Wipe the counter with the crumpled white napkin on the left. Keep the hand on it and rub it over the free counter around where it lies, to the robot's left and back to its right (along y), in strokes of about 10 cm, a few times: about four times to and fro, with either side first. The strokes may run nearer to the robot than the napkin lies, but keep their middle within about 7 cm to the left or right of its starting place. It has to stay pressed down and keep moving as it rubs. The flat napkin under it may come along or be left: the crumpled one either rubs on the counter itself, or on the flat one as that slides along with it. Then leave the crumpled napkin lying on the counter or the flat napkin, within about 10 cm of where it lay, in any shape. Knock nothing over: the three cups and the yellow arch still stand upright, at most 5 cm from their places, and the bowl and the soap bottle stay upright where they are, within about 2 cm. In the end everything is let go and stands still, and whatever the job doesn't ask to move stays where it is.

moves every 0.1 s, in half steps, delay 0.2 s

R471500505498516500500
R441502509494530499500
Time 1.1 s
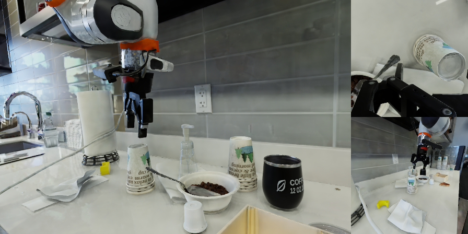C506 R469525386487598513451482585089e416415285

R443500509496528498500
R429498509494534495500
R423496507494542495500
R442494503496534496500
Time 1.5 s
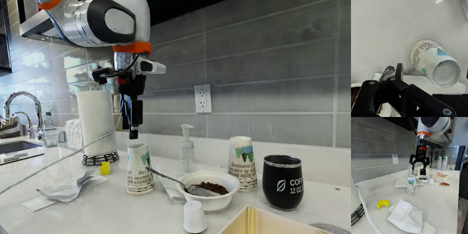C506 R463526388487599511460484590089e415415285

R434498502497538494500
R429500504495544493500
R446500501497536494500
R436502502495538493500
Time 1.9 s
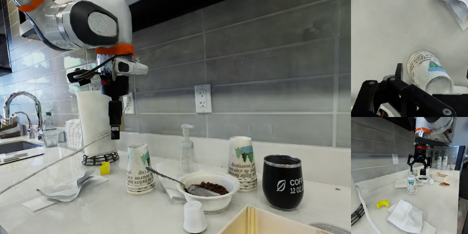C506 R453527390490599510476488596089e411416284

R431504504495542493500
R448502501496534496500
R439506504495538493500
R435510504495542493500
